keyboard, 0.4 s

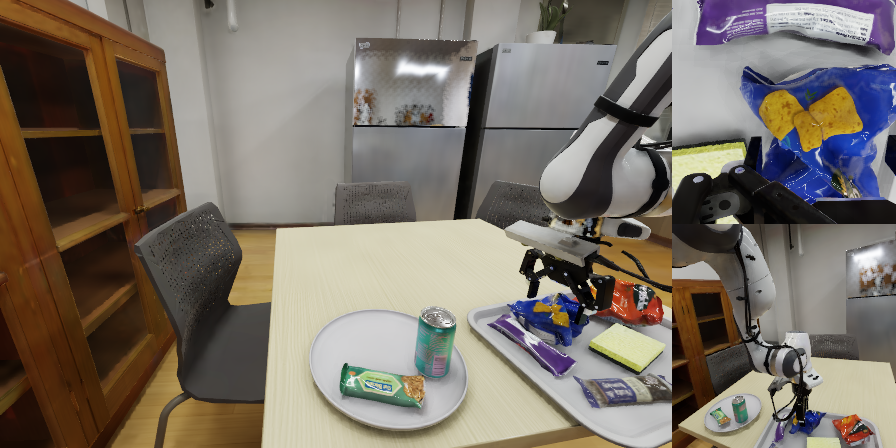R 432 341 491, 0 100 0, -36 0 93, 88. Camera 394, 0 32 95, 100 0 0

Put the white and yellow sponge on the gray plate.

> d4 r60 s1 x1
